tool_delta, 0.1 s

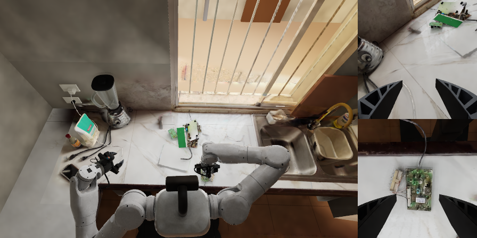R 182 1164 372, 5 99 -10, -100 5 3, 66. L -345 1036 411, 32 68 66, 74 25 -62, 63. Camera 1229, 1 83 55, 100 -1 0

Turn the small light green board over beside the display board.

R501500477500499500501 L533510539492492533499
